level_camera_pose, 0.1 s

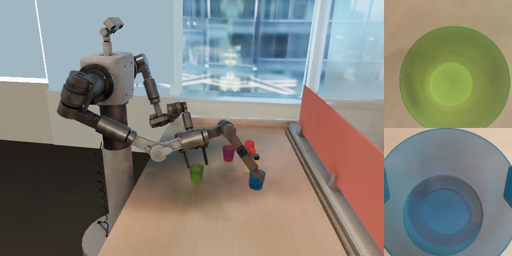R 322 715 1298, 57 82 7, 13 -1 -99, 77. L 28 707 1394, 22 82 -53, -92 -1 -39, 94. Camera 808, 0 34 94, 100 0 0
R580679575557582507513499401077 L507677599522582447408499461094

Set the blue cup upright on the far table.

R580682575556582507513499401060 L507680599521582446408499461094
